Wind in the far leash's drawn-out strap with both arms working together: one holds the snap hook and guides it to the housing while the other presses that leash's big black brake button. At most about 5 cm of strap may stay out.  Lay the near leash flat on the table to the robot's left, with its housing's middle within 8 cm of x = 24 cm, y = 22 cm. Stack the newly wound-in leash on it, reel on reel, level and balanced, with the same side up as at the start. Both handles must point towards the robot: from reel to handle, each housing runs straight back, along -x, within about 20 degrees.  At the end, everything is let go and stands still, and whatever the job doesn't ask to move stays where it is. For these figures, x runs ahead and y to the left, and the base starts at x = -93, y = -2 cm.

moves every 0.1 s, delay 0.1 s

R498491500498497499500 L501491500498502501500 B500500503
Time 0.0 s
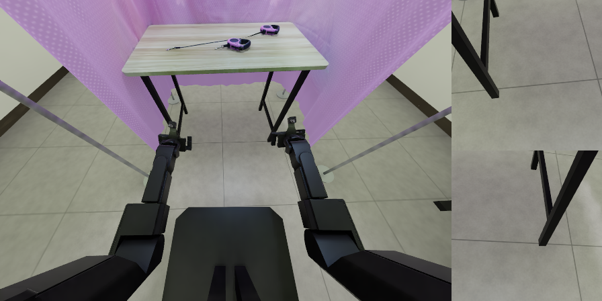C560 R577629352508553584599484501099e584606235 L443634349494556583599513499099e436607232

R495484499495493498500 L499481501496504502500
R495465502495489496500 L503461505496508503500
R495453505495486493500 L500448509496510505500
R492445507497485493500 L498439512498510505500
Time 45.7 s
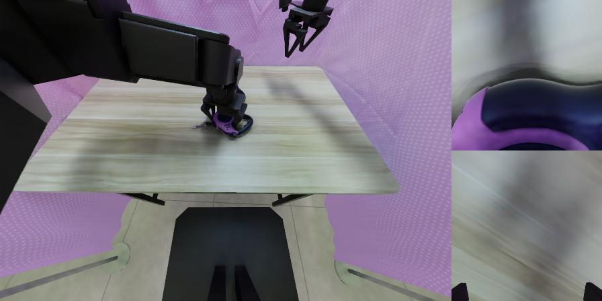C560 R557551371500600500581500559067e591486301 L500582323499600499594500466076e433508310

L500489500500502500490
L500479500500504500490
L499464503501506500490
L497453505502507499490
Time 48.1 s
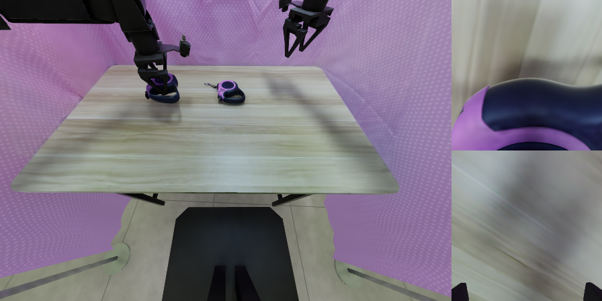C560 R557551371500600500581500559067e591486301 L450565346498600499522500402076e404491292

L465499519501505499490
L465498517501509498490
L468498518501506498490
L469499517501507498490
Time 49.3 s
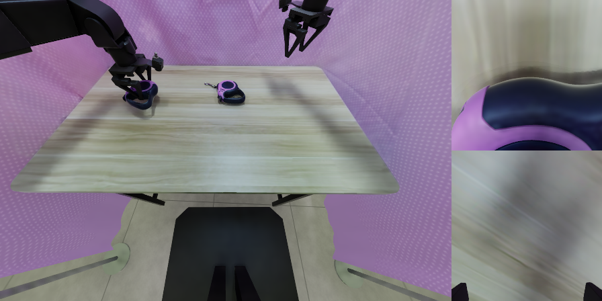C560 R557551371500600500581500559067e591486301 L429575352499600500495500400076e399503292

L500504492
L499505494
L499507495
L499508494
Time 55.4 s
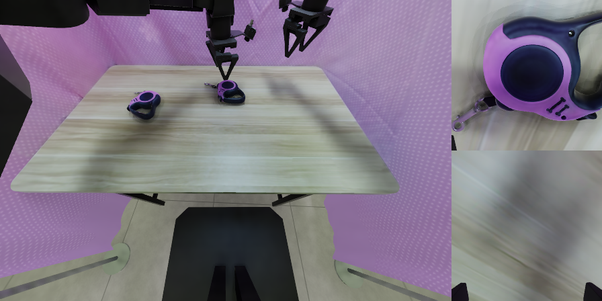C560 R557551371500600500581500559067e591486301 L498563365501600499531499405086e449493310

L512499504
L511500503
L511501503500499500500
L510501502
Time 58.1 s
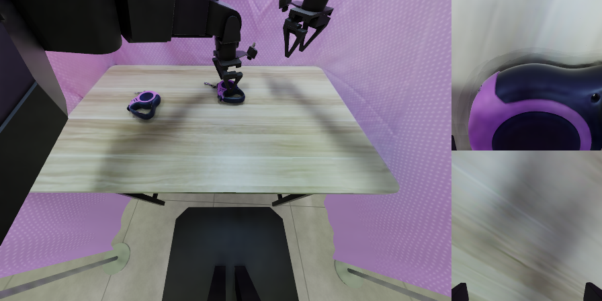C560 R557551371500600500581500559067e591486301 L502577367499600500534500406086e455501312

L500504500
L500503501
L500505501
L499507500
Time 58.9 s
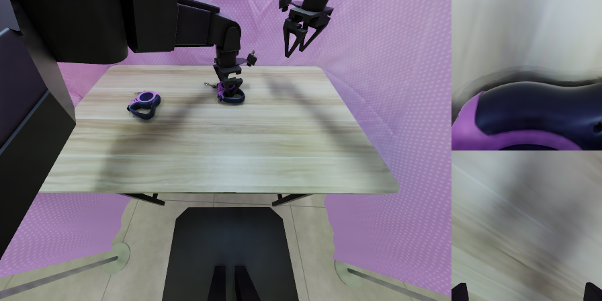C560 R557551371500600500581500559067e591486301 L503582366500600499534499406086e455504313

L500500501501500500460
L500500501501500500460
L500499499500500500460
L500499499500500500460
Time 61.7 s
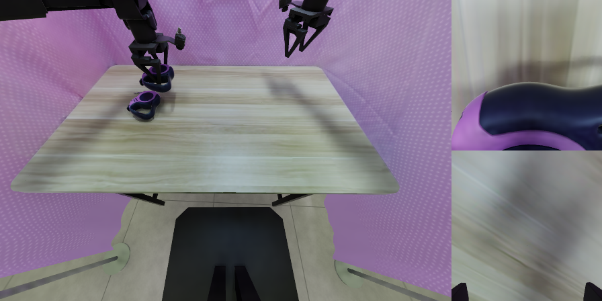C560 R557551371500600500581500559067e591486301 L445563358498600499500499400076e414493299

L469494500501500497490
L474496501
L480498501501499499490
L482500500
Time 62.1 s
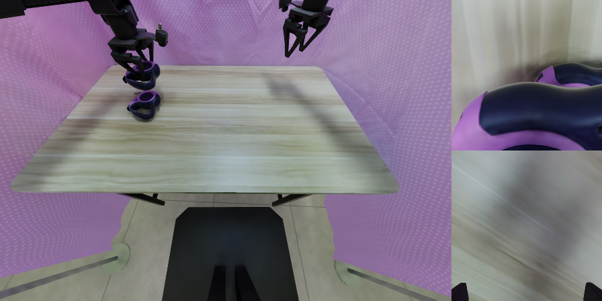C560 R557551371500600500581500559067e591486301 L436561358499600500497500400076e409493296

L485499499500499498490
L484499499
L485499500501499499490
L487499500
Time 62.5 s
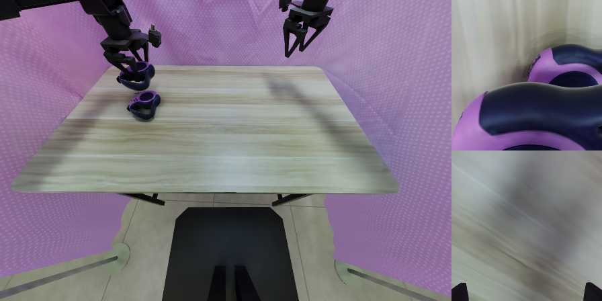C560 R557551371500600500581500559067e591486301 L431561358499600500495500400076e407494295

L488499499
L486499500
L488500500
L491500500
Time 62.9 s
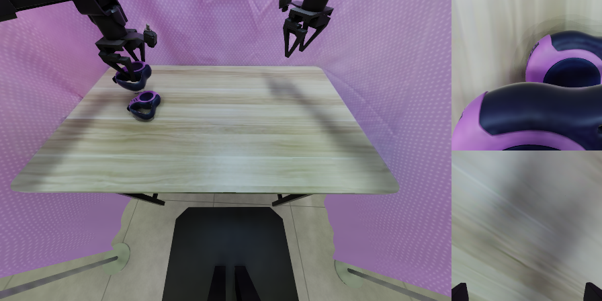C560 R557551371500600500581500559067e591486301 L428561358499600501494501400076e406495294

L494499499
L494499500
L494499500
L494499500
L495500499
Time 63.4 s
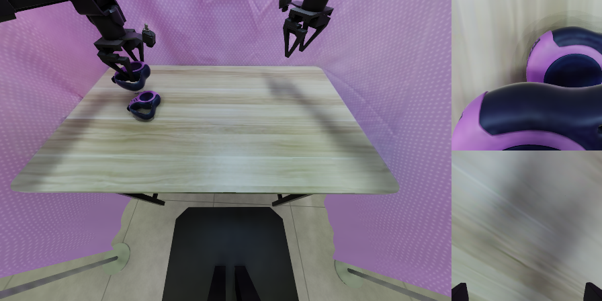C560 R557551371500600500581500559067e591486301 L427561358499600501495501400076e405496294

L497500500
hold
hold
hold
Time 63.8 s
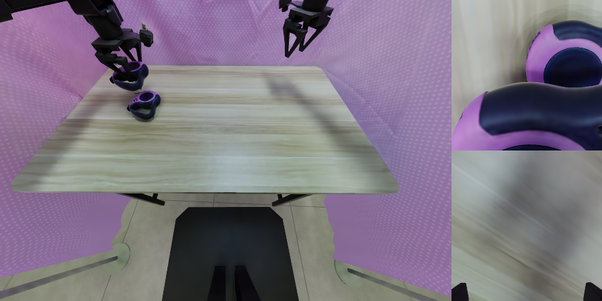C560 R557551371500600500581500559067e591486301 L426561358500600501496501400076e405496294

hold
L503504495500502500490
L505509491500504500490
L508515483499506500490
L509517480498506500490
L509515482498505500490
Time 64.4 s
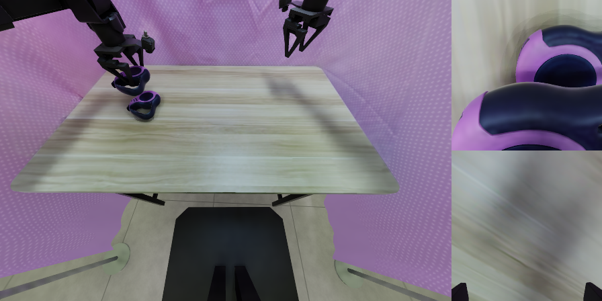C560 R557551371500600500581500559067e591486301 L427563356499600502493502400076e402498292

L507515485499504500490
L506510488500504500490
L506508489499504499490
L505506492499503500490
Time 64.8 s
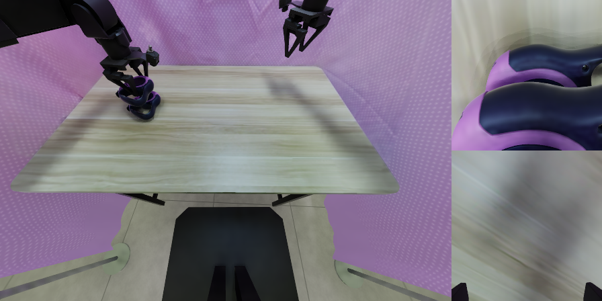C560 R557551371500600500581500559067e591486301 L429569350499600500488500401076e398501290

L504507495
L502507497
L501509496e500500500
L500509495e500499500
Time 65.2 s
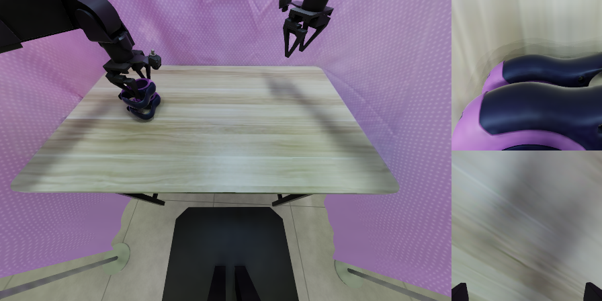C560 R557551371500600500581500559067e591486301 L430570349499600501486500401076e398502290

L497509494
L496511495
L496511495
L497511494
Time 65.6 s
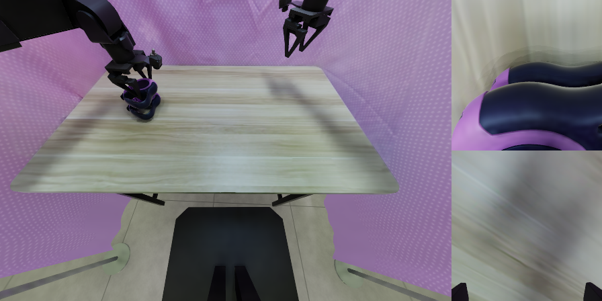C560 R557551371500600500581500559067e591486301 L431571350501600502486502401076e398502290

L497511494
L497511494
L497511494
L497511494
L497511494
L497511494
L497502498
L496492502
L495492509
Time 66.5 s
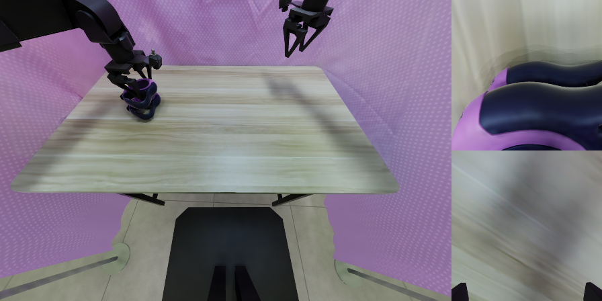C560 R557551371500600500581500559067e591486301 L431570349501600501486501401076e398501290

L496495514
L502495514
L503496512
L503496511
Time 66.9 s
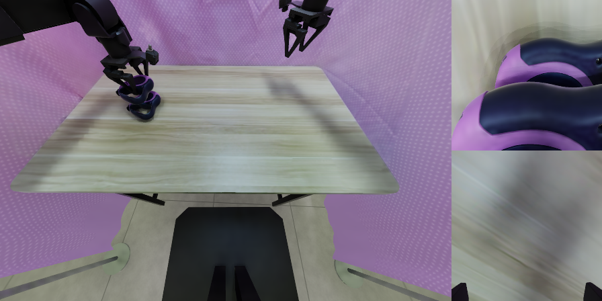C560 R557551371500600500581500559067e591486301 L428569353499600499487499401076e401501293

L503498509
L504499509
L504499509
L505499506e509495505
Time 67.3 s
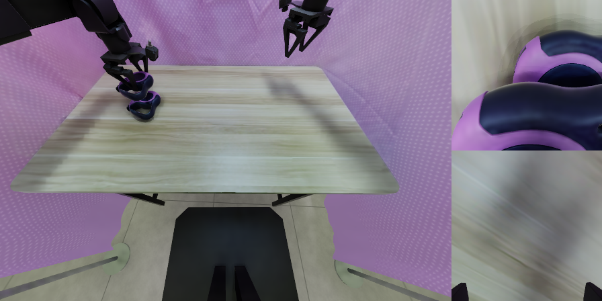C560 R557551371500600500581500559067e591486301 L427568356499600500487500401076e403501294

L505499503e506494503
L502498501
L504494503
L504494503
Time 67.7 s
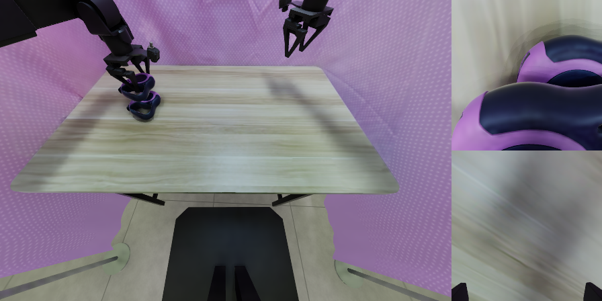C560 R557551371500600500581500559067e591486301 L428570356501600498487498401076e405501295

L504494503
L503495502
L502497501
hold
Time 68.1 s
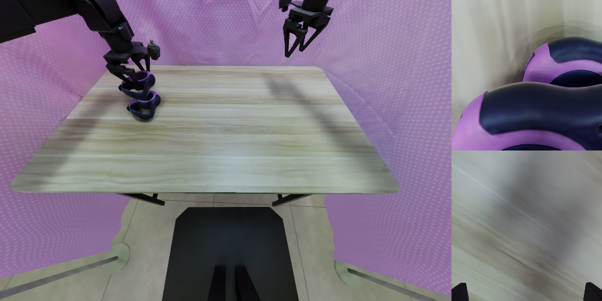C560 R557551371500600500581500559067e591486301 L429568357500600499486500401076e405500296

hold
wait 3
L500503500
L500507500500500499490
L501510499
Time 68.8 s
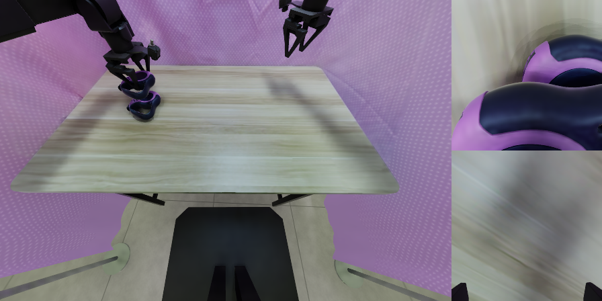C560 R557551371500600500581500559067e591486301 L428568357499600500486500401076e405500296

L502512498
L499513495
L500510494
L501507491e495495495
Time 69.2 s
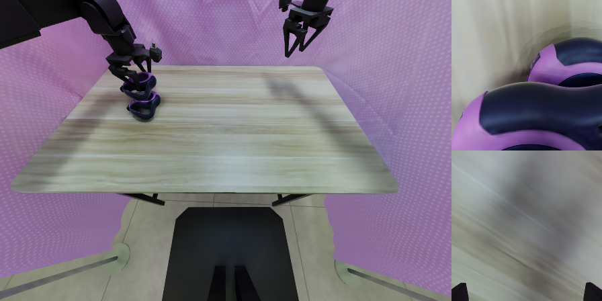C560 R557551371500600500581500559067e591486301 L429570358499600501486500401076e405502296

L500507488e493493493
L494504485
L495502485
L496502489
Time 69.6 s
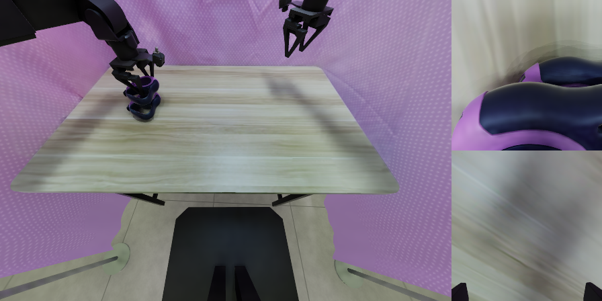C560 R557551371500600500581500559067e591486301 L431572355500600500486500401076e404500295

L497503490
L497503491
L496503490
L496504490e494494493
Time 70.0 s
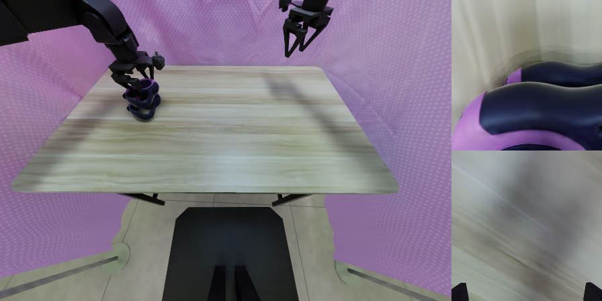C560 R557551371500600500581500559067e591486301 L431572352500600500485500401076e402499293

L497504490e494493493
L495502492
L495503493
L495504494
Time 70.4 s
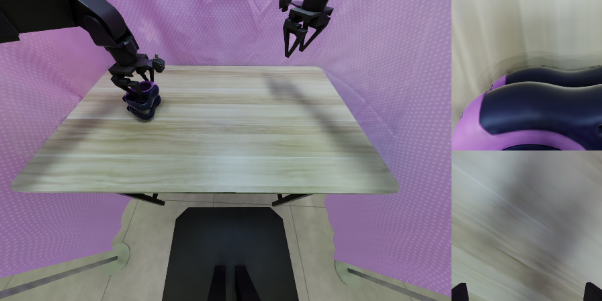C560 R557551371500600500581500559067e591486301 L432573350500600500485500401076e401497292

L496504495
L496503496
L495502496
L495503496
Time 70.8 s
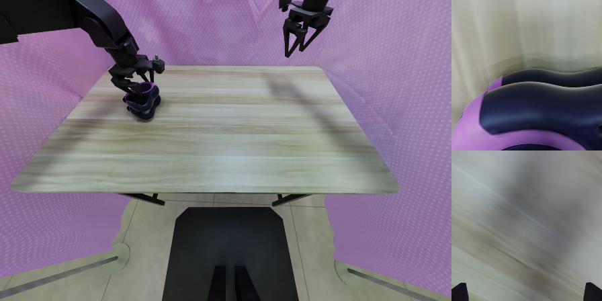C560 R557551371500600500581500559067e591486301 L432573349500600500485500401076e401497291

L495503497
L496502498
L499502498
L499502498
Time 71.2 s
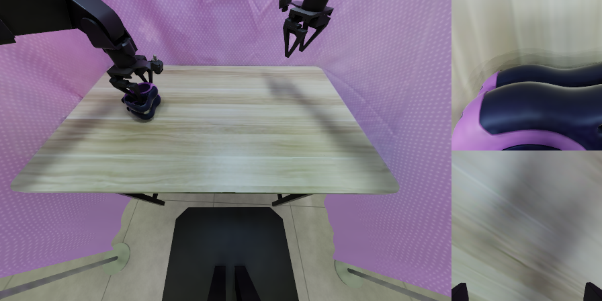C560 R557551371500600500581500559067e591486301 L431573349500600500486500401076e400498291

L499502499
hold
hold
L500500500500500500514
L500500500500500500511
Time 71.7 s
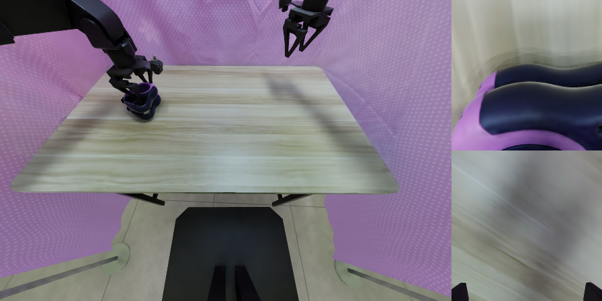C560 R557551371500600500581500559067e591486301 L431573348501600500486500401076e400498291

L500500500500500500510
hold
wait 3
L500491500
L500482500
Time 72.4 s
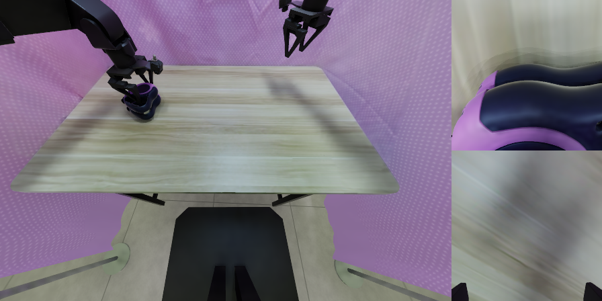C560 R557551371500600500581500559067e591486301 L431573348501600500486500401086e400498291

L499471502
L500465504
L499459504
L499454503
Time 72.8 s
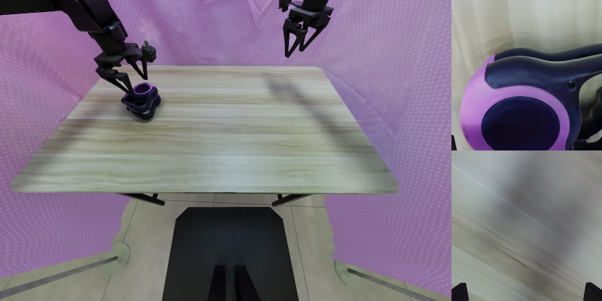C560 R557551371500600500581500559067e591486301 L430564347502600498486499401086e401491289

L501468506503500502500
L502486507503500502500e504495500
L502501502
L505502501
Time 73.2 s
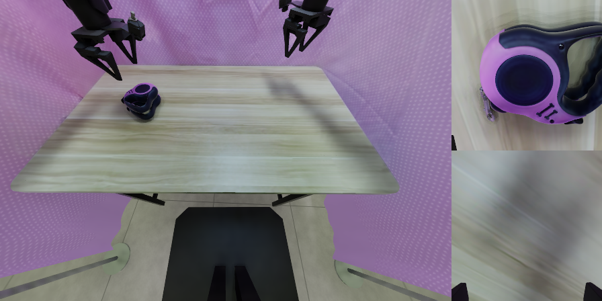C560 R557551371500600500581500559067e591486301 L429553348499600501487500401086e402484287

L503501501
L503500502
L502500501
hold
hold
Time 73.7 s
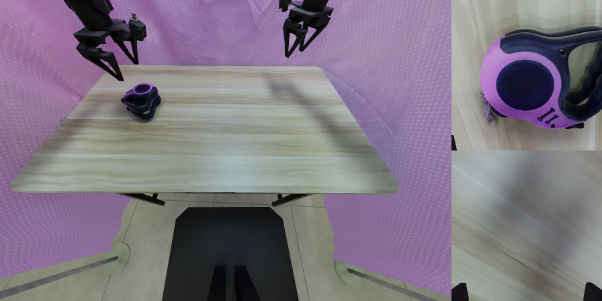C560 R557551371500600500581500559067e591486301 L429554348500600500487500401086e402485287

hold
hold
hold
hold
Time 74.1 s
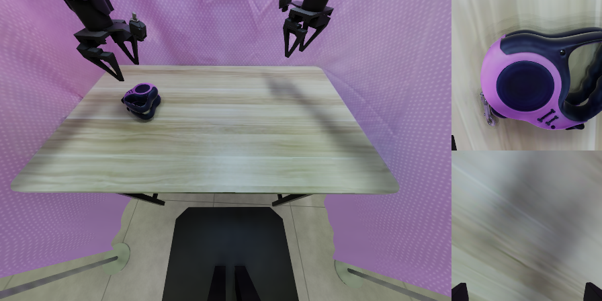C560 R557551371500600500581500559067e591486301 L429554348500600500487500401086e402485287

hold
hold
hold
hold
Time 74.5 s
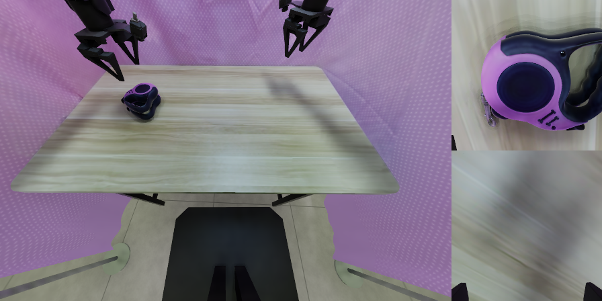C560 R557551371500600500581500559067e591486301 L430554348500600500486500401086e402485287

hold
hold
hold
hold
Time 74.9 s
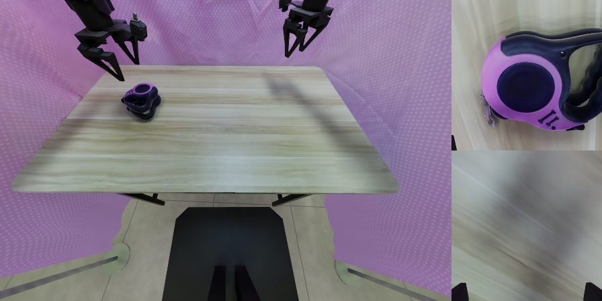C560 R557551371500600500581500559067e591486301 L430554348500600500486500401086e402485287

done
